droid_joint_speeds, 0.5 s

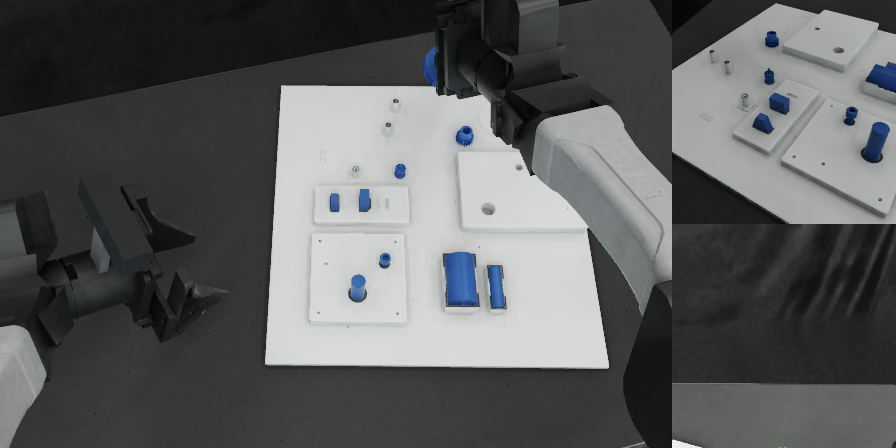R joints -1 132 110 -7 0 0, 638 -262 120, 88 -1 -48, -2 -100 0, 30. L joints -6 120 87 -18 58 46, 471 76 90, 25 -88 -41, -96 -28 1, 73. Camera 169 6 763, 42 -11 -90, -27 -96 -1

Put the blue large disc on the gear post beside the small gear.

[0.13, 0.12, 0.08, -0.03, -0.01, 0.00, 1.00, 0.00, 0.00, 0.00, 0.00, 0.00, 0.00, 0.01]
